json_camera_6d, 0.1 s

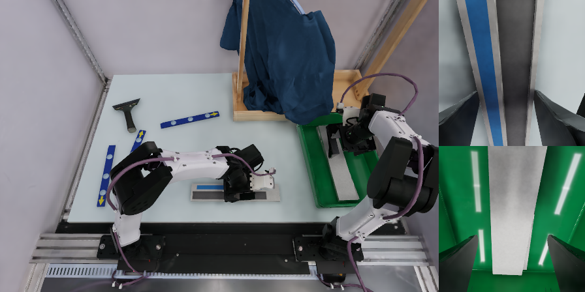R 434 23 885, -1 26 97, 99 -10 3, 88. L 52 158 877, 29 49 82, 0 86 -51, 63. Camera 858, -2 -51 -86
{"right": {"position": [0.434, 0.023, 0.885], "rotation": [-0.104, -0.962, 0.254, 0.995, -0.099, 0.033], "gripper": 0.088}, "left": {"position": [0.052, 0.158, 0.877], "rotation": [0.956, -0.147, -0.253, -0.004, 0.857, -0.515], "gripper": 0.063}}

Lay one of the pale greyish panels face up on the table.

{"right": {"position": [0.435, 0.030, 0.902], "rotation": [-0.064, -0.965, 0.255, 0.998, -0.063, 0.012], "gripper": 0.088}, "left": {"position": [0.053, 0.156, 0.877], "rotation": [0.956, -0.147, -0.253, -0.004, 0.857, -0.515], "gripper": 0.088}}
